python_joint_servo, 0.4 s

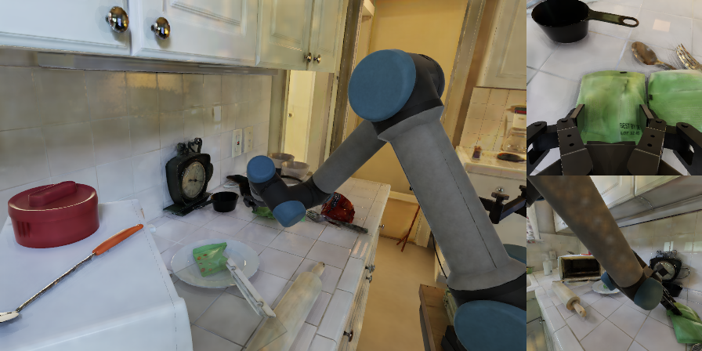R joints -227 -53 106 -175 -124 41, 464 -504 23, -11 -70 -71, -99 15 0, 58. Camera 511 505 469, -3 -95 -31, -100 1 6
arm.servo_j([-3.964, -0.932, 1.851, -3.046, -2.158, 0.724])
arm.gripper.move(0.058)

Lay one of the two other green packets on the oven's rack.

arm.servo_j([-3.964, -0.979, 1.848, -2.999, -2.154, 0.718])
arm.gripper.move(0.017)
